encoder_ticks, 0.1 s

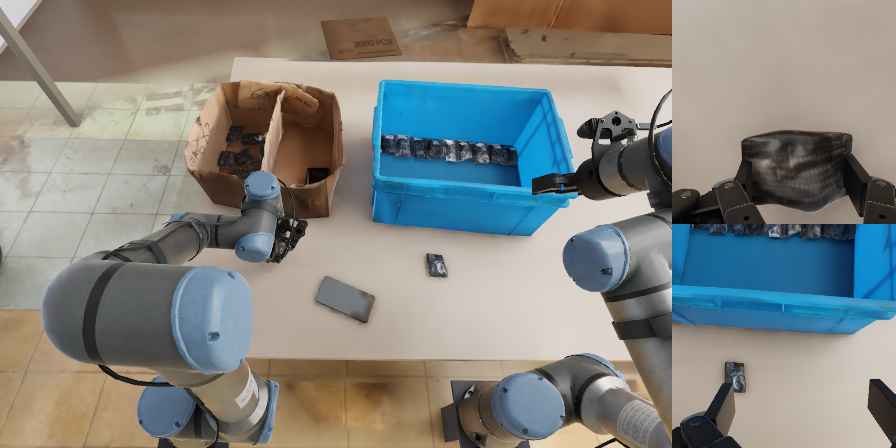R joints -73 -54 -112 -78 83 14, 369 -411 417, 46 1 -89, 1 -100 0, 88. L joints -93 -97 -128 -44 90 111, 423 195 46, 1 0 -100, -91 42 -1, 61. Camera -99 43 1022, 53 -2 -85, 0 -100 2
1217,1434,777,1165,2990,2204,88,986,942,591,1542,3070,3312,61

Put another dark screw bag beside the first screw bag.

1217,1434,777,1165,2990,2204,88,892,942,653,1481,3070,3184,44
